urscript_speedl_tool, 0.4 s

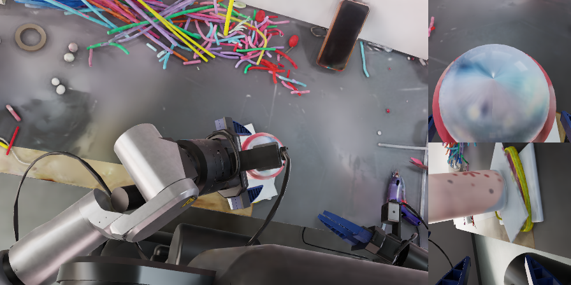R 438 732 -40, -78 34 52, 28 94 -19, 45. L 240 668 78, 73 67 15, 20 -1 -98, 102. Camera 844, 24 96 16, 97 -24 0

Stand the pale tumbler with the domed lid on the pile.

speedl(in_tool([0.000, 0.000, 0.000, 0.00, 0.00, 0.00]), a=5) # right
rq_move(139) # right
speedl(in_tool([-0.002, -0.001, -0.167, 0.01, 0.00, 0.00]), a=5) # left
rq_move(0) # left
